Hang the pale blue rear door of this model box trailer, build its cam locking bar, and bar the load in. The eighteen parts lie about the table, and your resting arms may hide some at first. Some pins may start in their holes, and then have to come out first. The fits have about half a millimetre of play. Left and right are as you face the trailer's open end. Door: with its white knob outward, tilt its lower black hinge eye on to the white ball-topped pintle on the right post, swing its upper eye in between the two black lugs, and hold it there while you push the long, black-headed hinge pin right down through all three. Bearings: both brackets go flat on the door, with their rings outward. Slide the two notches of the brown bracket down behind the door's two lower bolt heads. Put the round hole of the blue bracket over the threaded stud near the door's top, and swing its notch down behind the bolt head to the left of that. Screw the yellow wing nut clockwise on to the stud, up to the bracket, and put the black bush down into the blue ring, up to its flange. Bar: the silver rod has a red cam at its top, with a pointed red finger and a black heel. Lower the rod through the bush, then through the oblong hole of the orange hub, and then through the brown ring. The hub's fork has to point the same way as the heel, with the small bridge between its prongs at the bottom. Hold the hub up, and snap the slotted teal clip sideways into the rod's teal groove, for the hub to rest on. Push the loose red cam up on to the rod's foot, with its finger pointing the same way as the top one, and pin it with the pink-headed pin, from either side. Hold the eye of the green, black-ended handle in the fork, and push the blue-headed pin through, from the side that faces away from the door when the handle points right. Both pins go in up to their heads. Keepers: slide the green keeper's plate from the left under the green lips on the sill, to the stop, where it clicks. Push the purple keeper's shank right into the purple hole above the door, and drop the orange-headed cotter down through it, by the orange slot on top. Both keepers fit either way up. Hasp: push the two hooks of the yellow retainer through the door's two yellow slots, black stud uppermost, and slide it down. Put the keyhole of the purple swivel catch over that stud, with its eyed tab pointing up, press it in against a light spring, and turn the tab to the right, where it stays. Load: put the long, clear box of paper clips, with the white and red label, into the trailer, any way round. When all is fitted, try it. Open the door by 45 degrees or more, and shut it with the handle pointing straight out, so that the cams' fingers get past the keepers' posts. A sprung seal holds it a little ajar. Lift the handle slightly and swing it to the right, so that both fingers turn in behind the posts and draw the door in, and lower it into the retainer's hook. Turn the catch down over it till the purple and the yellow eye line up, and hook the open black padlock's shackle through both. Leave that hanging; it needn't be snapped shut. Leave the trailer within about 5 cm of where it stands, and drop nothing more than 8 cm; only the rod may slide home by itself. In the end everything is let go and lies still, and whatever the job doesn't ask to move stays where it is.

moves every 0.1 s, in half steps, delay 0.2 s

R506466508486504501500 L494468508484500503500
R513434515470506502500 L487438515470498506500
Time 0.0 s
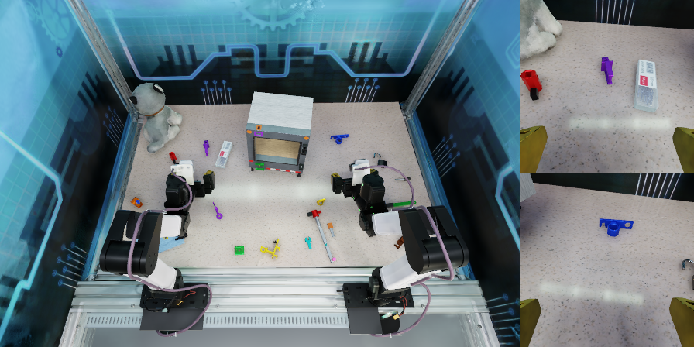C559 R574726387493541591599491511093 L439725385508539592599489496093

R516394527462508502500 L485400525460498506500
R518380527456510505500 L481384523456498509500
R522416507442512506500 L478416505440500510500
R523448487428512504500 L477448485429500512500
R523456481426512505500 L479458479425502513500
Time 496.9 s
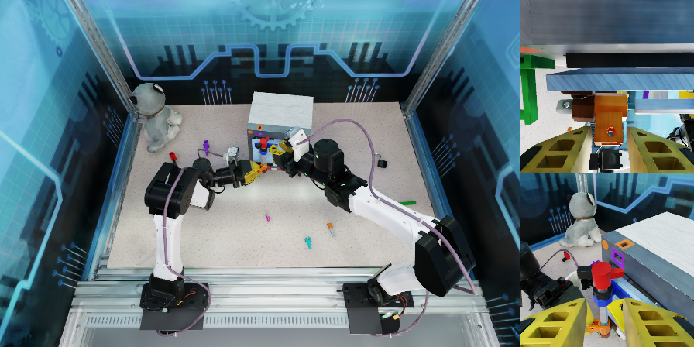C559 R508680380430526566569499573024 L496716381598498519498400500025

R500504496
hold
hold
hold
L500502500500500500475
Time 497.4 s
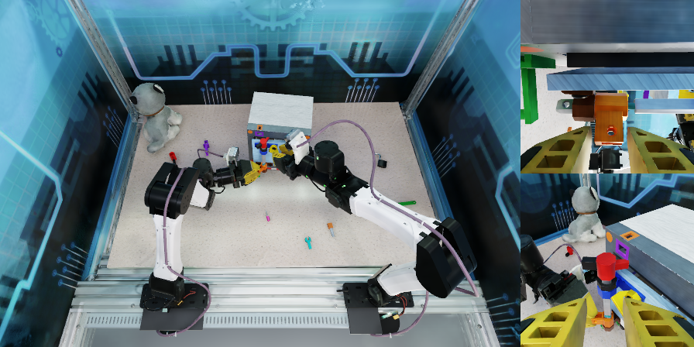C559 R508682378429528565568500574024 L496716381598498519498400500025

L500502500500500500475
L500502500500500500482
L500502500500500500482
L500502500500500500482
hold
hold
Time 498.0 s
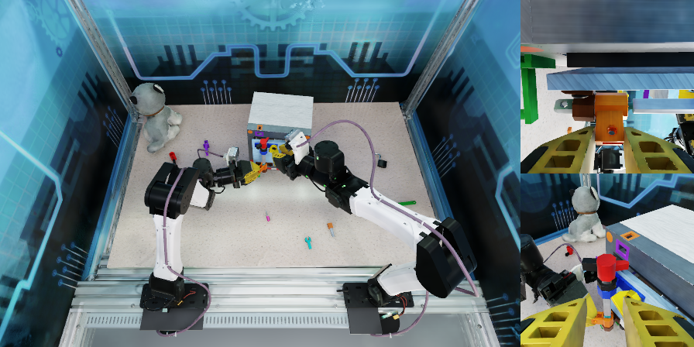C559 R508682378429528565567500574024 L496716381598498519498400500019

hold
hold
hold
hold
L504492498498488500490
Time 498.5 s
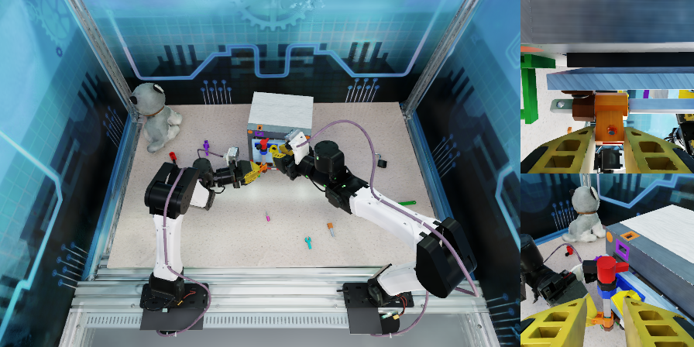C559 R508682378429528565567500574024 L496716381598498519498400500019

L508482496498476500490
L506476498498478500490
L499468510502482500490
L497466518504502500490
L499472512502520502490
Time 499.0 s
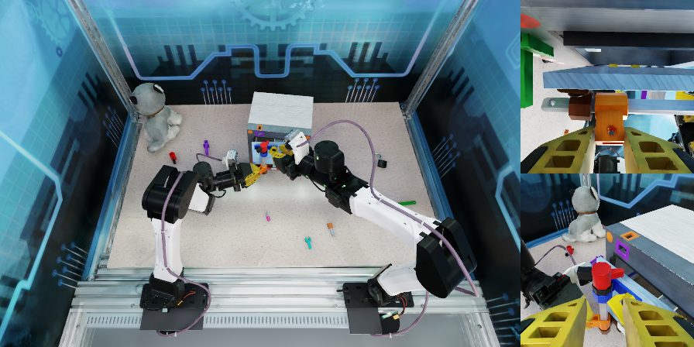C559 R508682378429528565567500574024 L496714380596498527498400502019

L499466512502528502490
L496462508502530502490
L500476500500522502490
L502484498498516502490
L502488498498510500490
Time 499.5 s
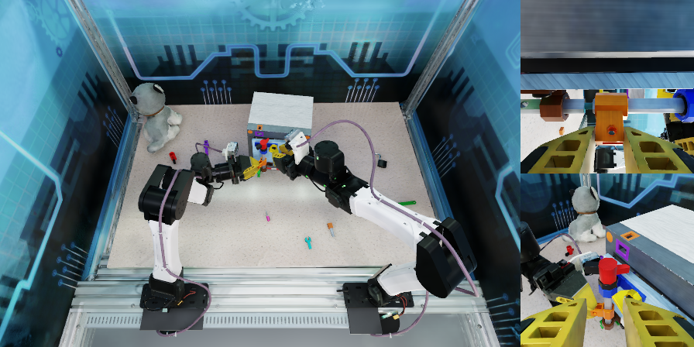C559 R508682378429528565567500574024 L496710382599498517498400500019

L502486502500506500490
L502486502
L502486504
L500486504
L500488502
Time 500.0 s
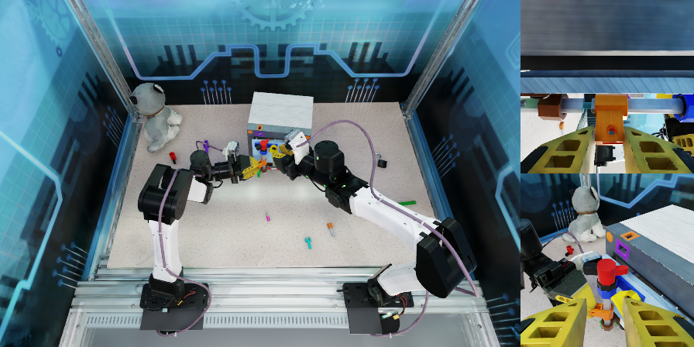C559 R508682378429528565567500574024 L496710381599499515499400501019

L500492500
hold
hold
hold
hold
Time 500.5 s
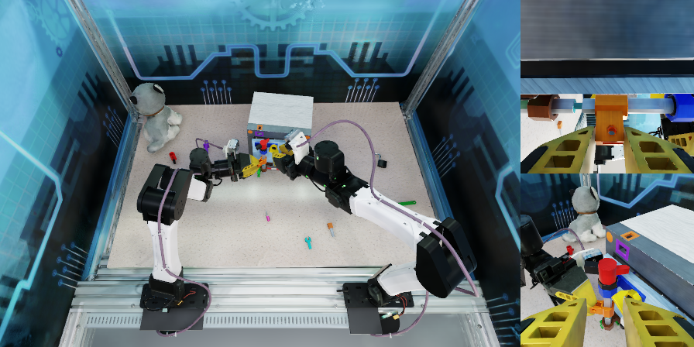C559 R508682378429528565567500574024 L496708382599498513498400500019

R509518477498506500511
R517536455496512500511
R526548436496516498506
R530536430498522502500
R534520438502526506500
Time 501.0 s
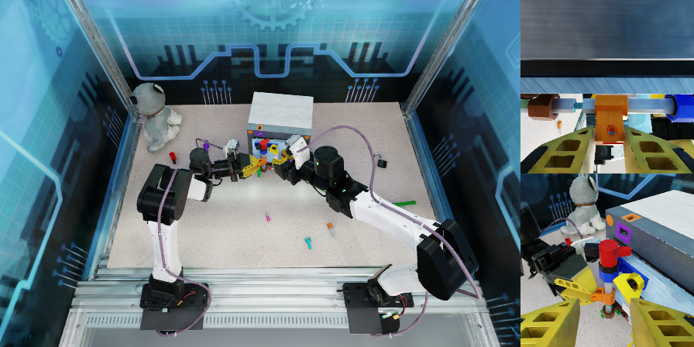C559 R510690373432534565569500572034 L496708382599498513498400501019

R539518448502528508500
R541524449500530508500
R543530449500532506500
R543530447500532506500
R545530449500532506500
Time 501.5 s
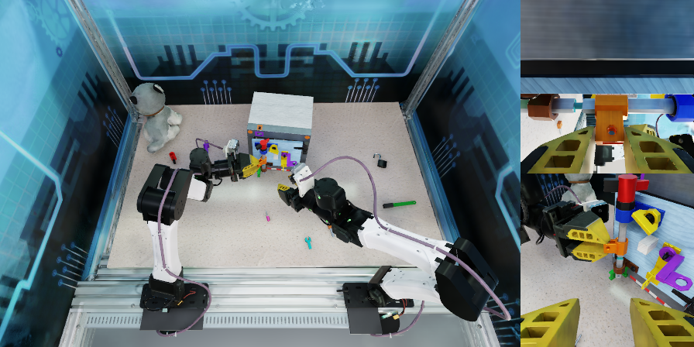C559 R515699358440536571576499565034 L496708382599498513498400501019

R547532451500534508500
R547534451498534508500
R549538449498536506500
R551538451498538506500
R555544451498538502500
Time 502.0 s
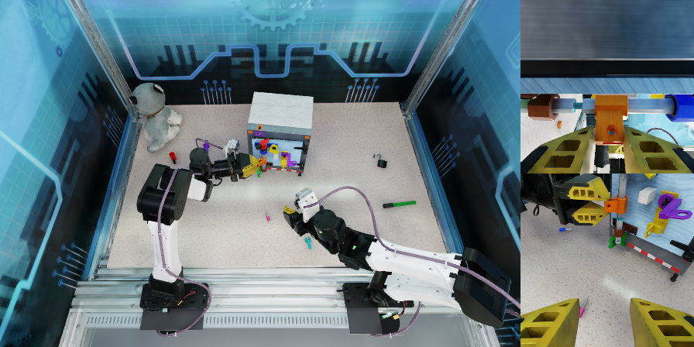C559 R520708345448537577583499556034 L496708382599498513498400501019

R563554450496538500500
R567558450496540498500
R569558452496540496500
R571560452496540496500
R575566451498542492500
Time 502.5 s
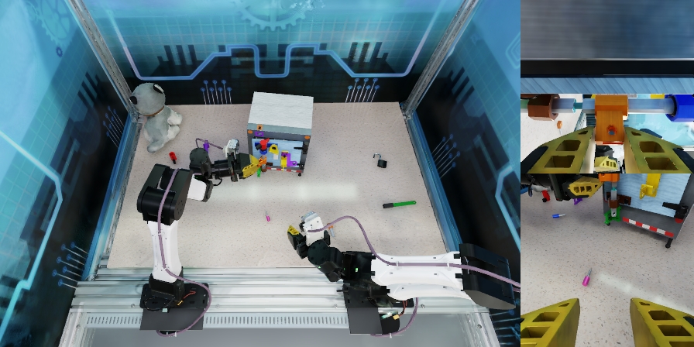C559 R524715333456539581588502547034 L496708382599498513498400501019

R577566453499540490500
R572552460504540494500
R562530470506538500500
R557518480510532503500
R555508489512528503500
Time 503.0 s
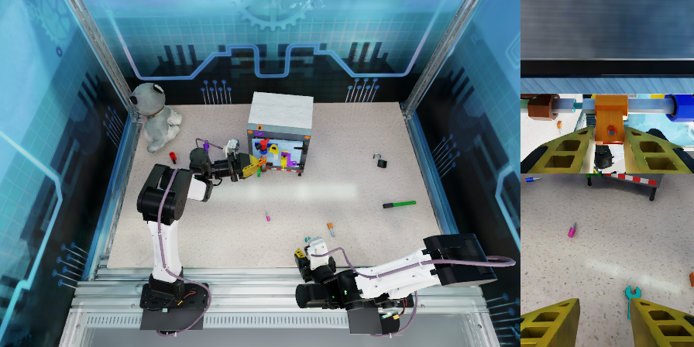C559 R531730320471547584594500533034 L496708382599498513498400501019

R548500495512522501500
R535492510514516499500
R525490520514510497500
R522490527514506493500
R520494527515504491500
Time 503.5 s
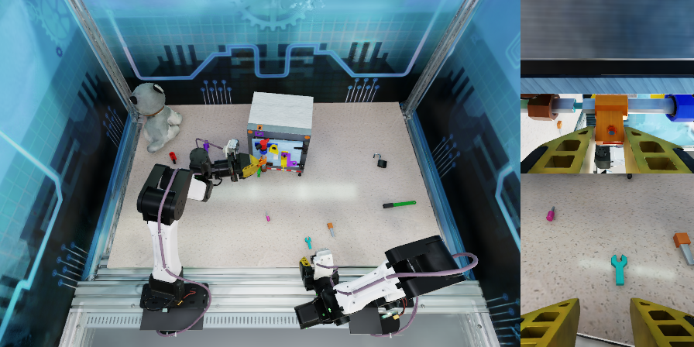C559 R536736316480548586598504520034 L496708382599498513498400501019

R520498529515502489500
R522500529515500487500
R524498527517498485500
R521494521517498485500
R519490517517498485500
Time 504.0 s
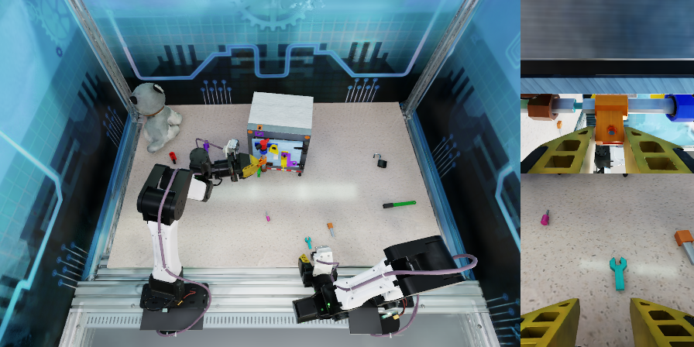C559 R535737318482548586598507517034 L496708382599498513498400501019

R521488517515498485500
R525488517515500485500
R525488515515500485500
R523490513513500487500
R521492511511500487500
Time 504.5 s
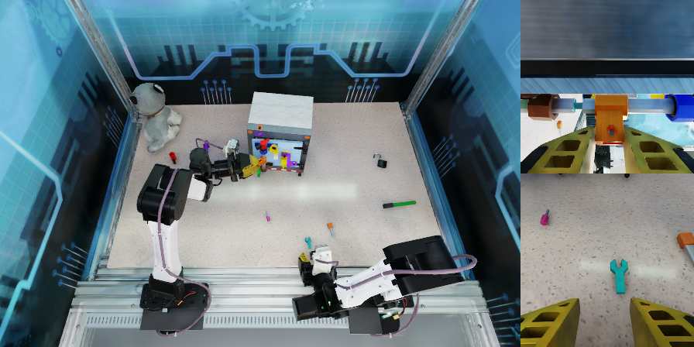C559 R535737319481547586598506518034 L496708382599498513498400501019

R518496507507500490500
R510498503504500494500
R506500502
hold
hold
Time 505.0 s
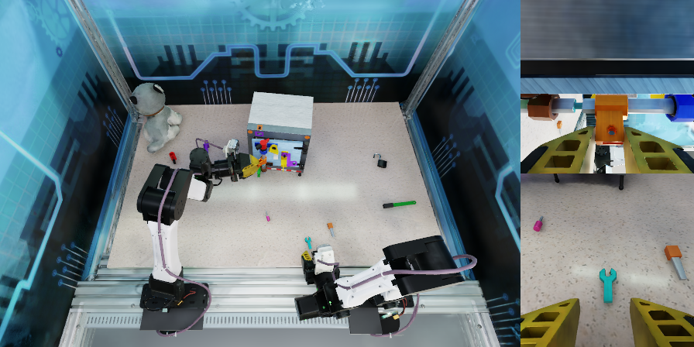C559 R538736321483542589598500518034 L496708382599498513498400501019

hold
hold
R497514512
R495526522
R489530525
R475526520498496508500
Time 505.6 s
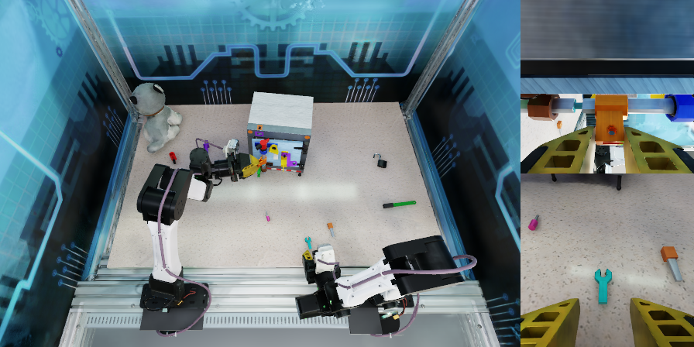C559 R540737322485542589598498517034 L496708382599498513498400501019

R465520514497494512500
R465514512497494512500
R464512508497494514500
R464510508497494512500
R469512510495494512500
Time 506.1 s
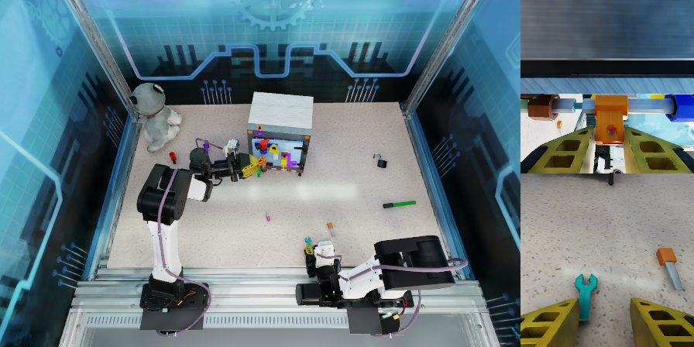C559 R541741327488542590598494516034 L496708382599498513498400501019

R471512510493494510500
R472512506493494510500
R474512498493494508500
R476512493491492509500
R478512493491494509500
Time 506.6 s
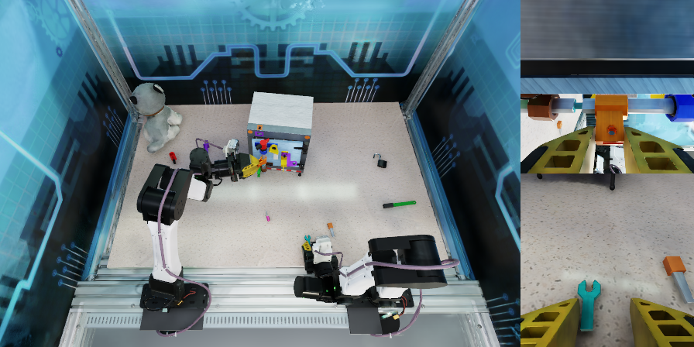C559 R540742330487539591599495516034 L496708382599498513498400501019

R478508493491494511500
R478506493493496512500
R480506495493496510500
R486504497494498508500
R490502497496498506500
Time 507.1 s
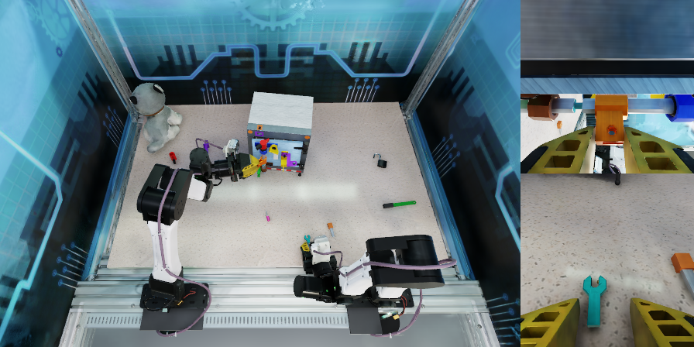C559 R538743330485542590598497518034 L496708382599498513498400501019

R496500498
hold
hold
hold
R502500500500500500466
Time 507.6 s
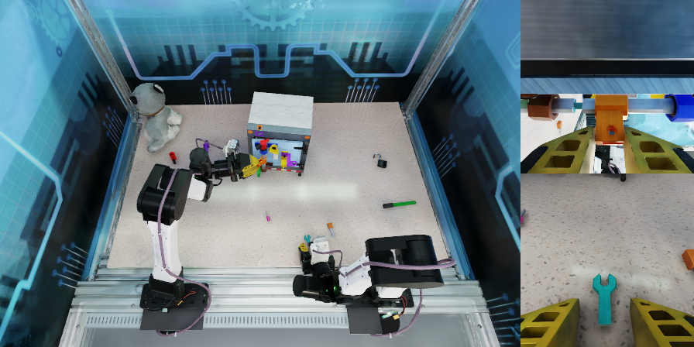C559 R537743329483543589598500519034 L496708382599498513498400501019

R502500500500500500466
R502500500500500500487
R502500500500500500493
R502500500500500498493
R502500500500500498493
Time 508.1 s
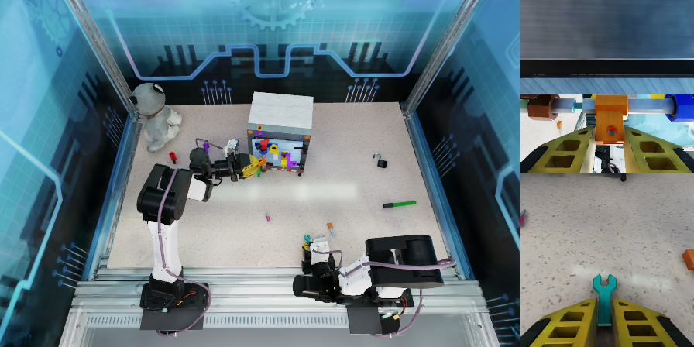C559 R537743329483543589598500519008 L496708382599498513498400501019

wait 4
R500484500 L500496500500502500490
R500472500 L500492500500504500490
R500462500 L500490500
R498464502 L500490500
R496470502 L498492500496504500490
R492472502 L498490500
R490476503 L498490500
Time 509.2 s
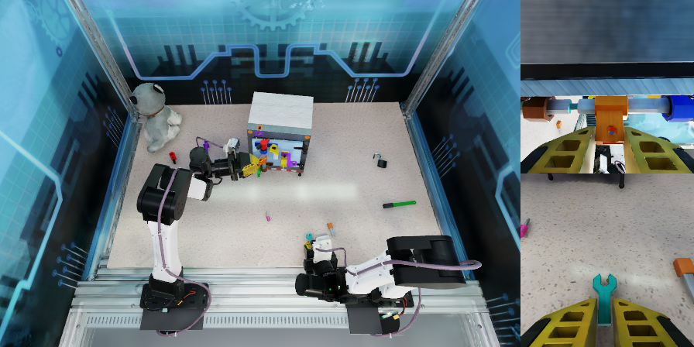C559 R538739329482543588598501520008 L496707382599498512498400500019

R488480503 L498488500496506500490
R486486503 L498482500496506500490
R484486503 L496476500496508500490
R482484503502502506493 L498480498494506500490
R482484503502502506493 L498484498496504500490
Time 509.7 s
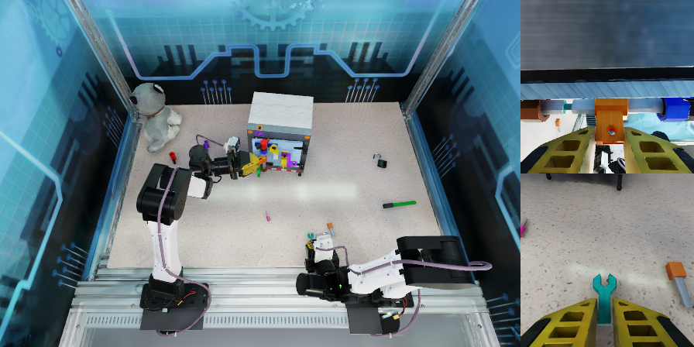C559 R539738329483544588598498520008 L496706382600498509498400499019

R486486503502502506493 L498488498
R494492502 L498490500
R500496502 L498490500
R500496502 L498490500
L498490500
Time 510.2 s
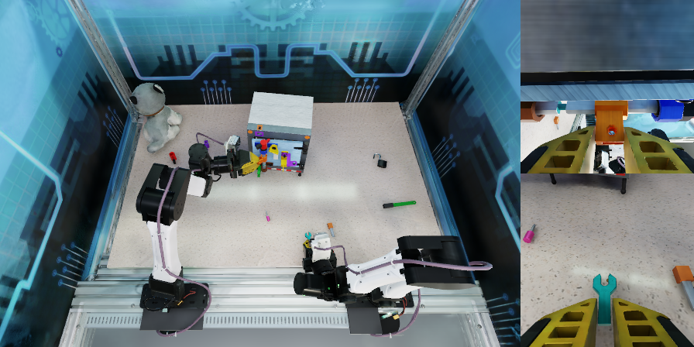C559 R537736329482544588598500520008 L496705382600498508498400499019

L498494500
hold
hold
hold
hold
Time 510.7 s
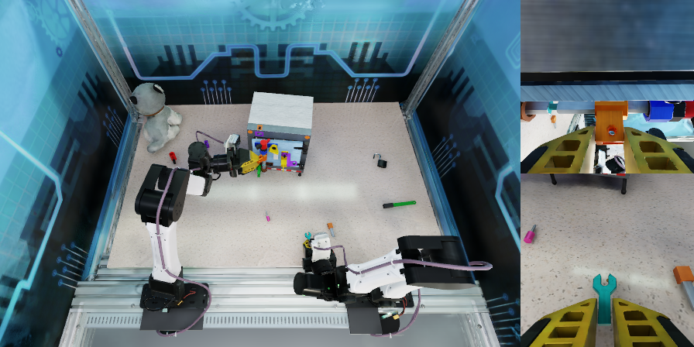C559 R536736329482544588598500520008 L496703382600498507498400500019

hold
hold
hold
L500502500500500500514
hold
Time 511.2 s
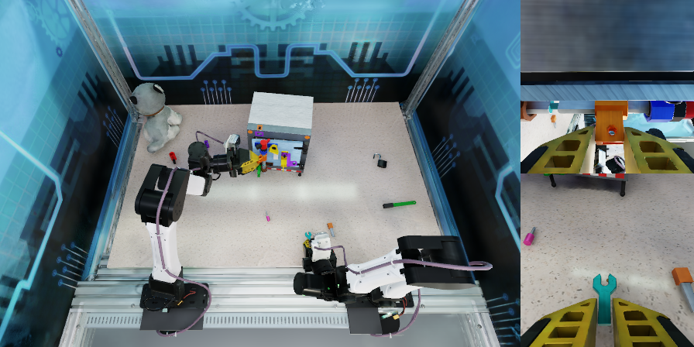C559 R536736329483543589598500519008 L496703382600498507498400501019

hold
L500500500500500500489
L500500500500500500488
L500500500500500500493
hold
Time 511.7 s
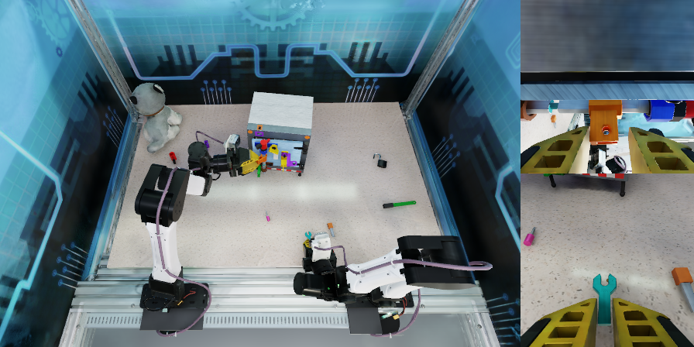C559 R536736329483543589598500519008 L495703382600498507498400501024

hold
R485488521500496500493
R469474544500492500493
R455466555500488500493
R433458554498478504493
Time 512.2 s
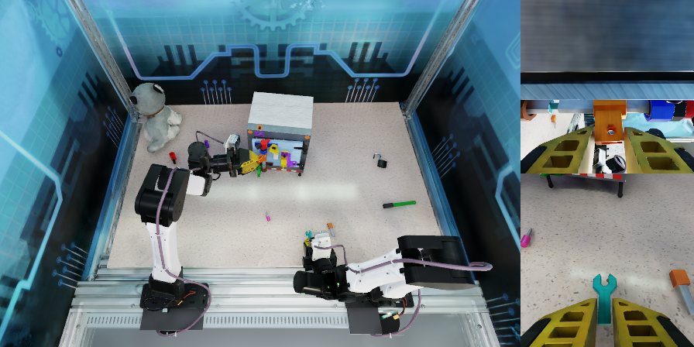C559 R537735332485543589599498517008 L495703382600498507498400501020

R419452553498470506493
R415450553498468508493
R413448553500468508493
R411448554500466506493
R422460541500470506493
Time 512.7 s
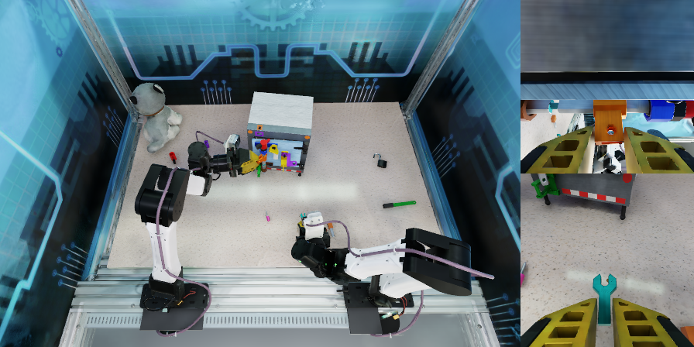C559 R532729345485543589598497518008 L495703382600498507498400501020

R424462541500470504493
R423462545500468504493
R430464538500472506493
R428460542500472508493
R425460545500470506493
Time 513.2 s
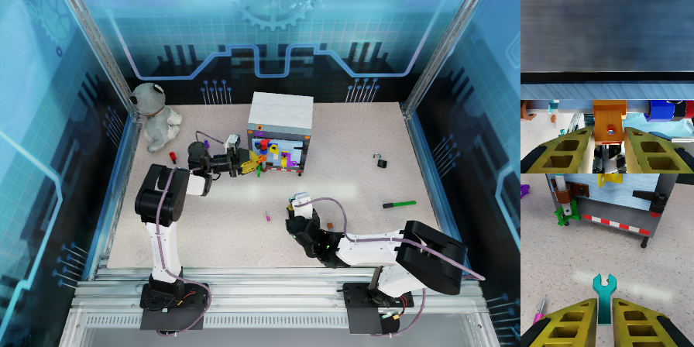C559 R522722357478544587596497526008 L495703382600498507498400501020

R432466540500472506493
R432466542500472504493
R436474538500472502493
R440478532500474502493
R444482529500476502493
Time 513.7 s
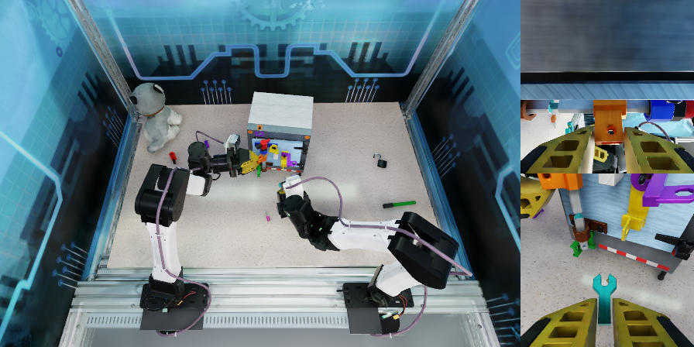C559 R515716366472543586595498532008 L495703382600498507498400501020

R449488523500478502493
R453492523500480502493
R457494521500482504493
R459492517502484504493
R461492514502484504493
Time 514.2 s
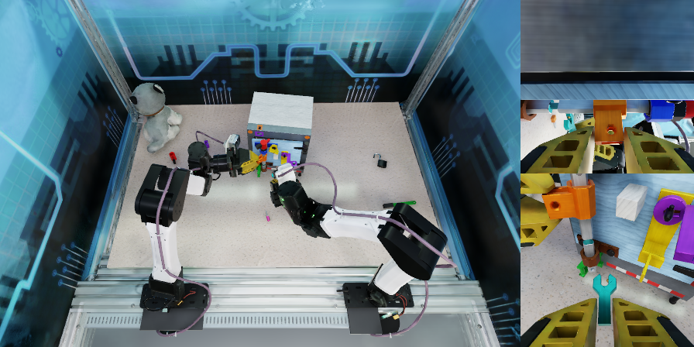C559 R510714374469545584593498536008 L495703382600498507498400501020

R463490514502484506493
R465490514502484506493
R465490514502486506493
R463490512502484506493
R464490506502484506493
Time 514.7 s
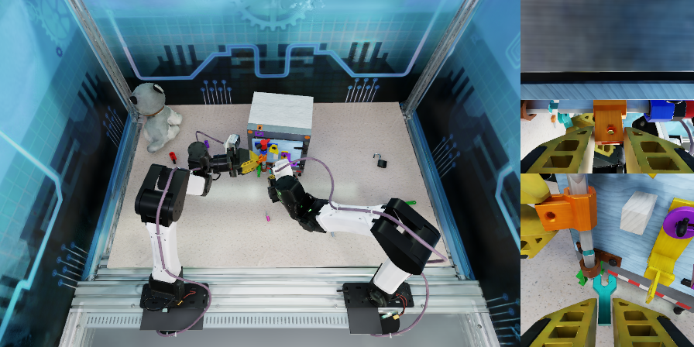C559 R508715377469545584593498536008 L495703382600498507498400501020

R468490502502484506493
R470490498502486506493
R472490498502486506493
R472490498502486506493
R472490498502486506493
R474490500502488506493
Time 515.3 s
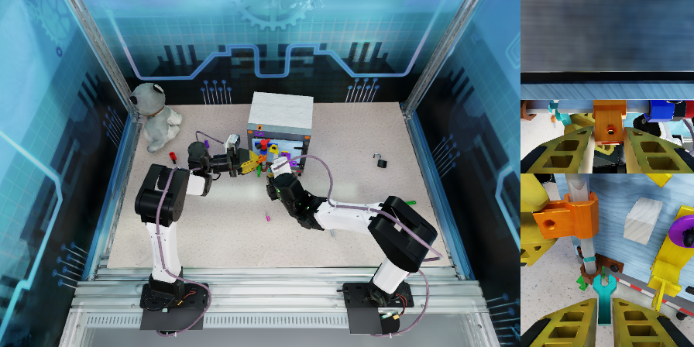C559 R507715378468545583593498537008 L495703382600498507498400501020

R480490499504490506493
R486488501504494506493
R490488503504498504493
R496492502
R498496502
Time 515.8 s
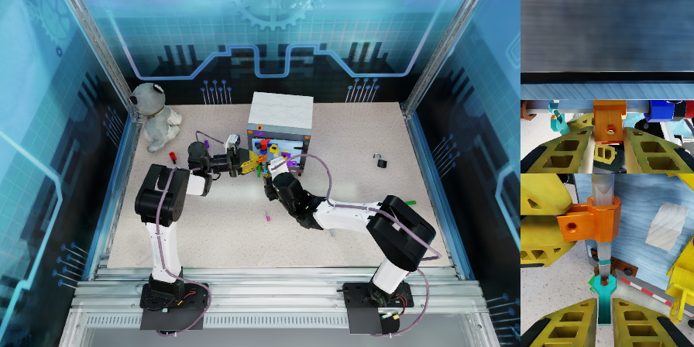C559 R504714378462544582591499542008 L495703382600498507498400501020

hold
hold
hold
hold
R506498500500502496493
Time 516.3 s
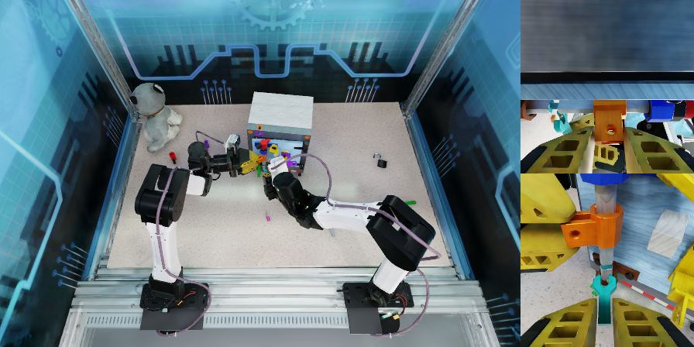C559 R503713378462543582591500542008 L495703382600498507498400501020

R510498501500502494493
R508498507500502494493
R505502510500502494493
R503504514498502494493
R507510512498504492493
R510514507496504492493
R512514505496504492493
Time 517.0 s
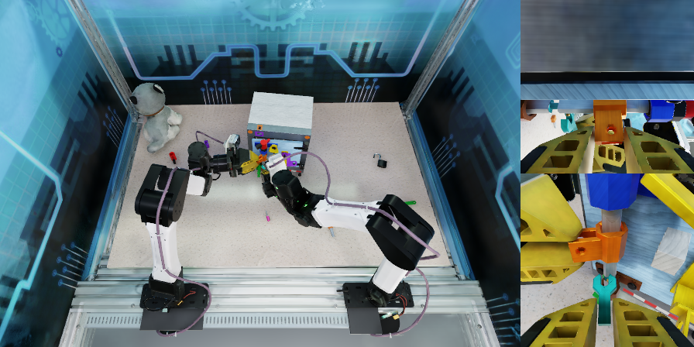C559 R502711380462542582590499543008 L495703382600498507498400501020

R512514505496504494493
R512514503496504494493
R512514503496504494493
R512510503498504494493
R510508503
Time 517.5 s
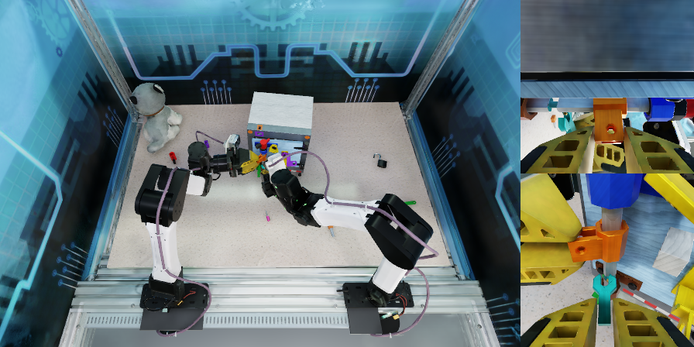C559 R502712380462543582591498542008 L495703382600498507498400501020

R508504502
R506502500
hold
hold
hold
